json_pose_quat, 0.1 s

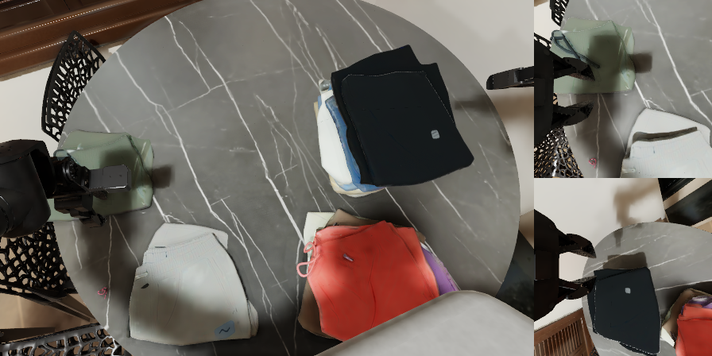R 548 -438 310, 48 8 -87, -3 100 8, 45. L 495 422 41, 10 0 -100, -100 0 -10, 46. Camera 164 62 844, 41 -5 -91, -12 -99 0
{"right": {"position": [0.548, -0.438, 0.310], "rotation": [0.250, -0.005, 0.967, 0.041], "gripper": 0.045}, "left": {"position": [0.495, 0.422, 0.041], "rotation": [0.035, -0.706, 0.706, -0.033], "gripper": 0.046}}

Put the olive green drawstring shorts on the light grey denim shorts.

{"right": {"position": [0.548, -0.439, 0.310], "gripper": 0.046}, "left": {"position": [0.496, 0.421, 0.038], "rotation": [0.034, -0.705, 0.708, -0.034]}}
